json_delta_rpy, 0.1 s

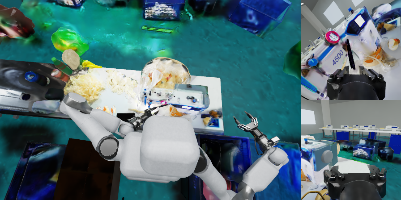R 295 -570 215, 84 47 -26, 49 -87 1, 88. L 310 -24 117, 66 -67 -34, -71 -40 -57, 28. Camera 22 18 1155, 32 2 -95, 9 -100 1

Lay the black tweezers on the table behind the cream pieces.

{"left": {"position": {"x": 4.4, "y": -4.1, "z": -2.2}, "grip": 0.30}}
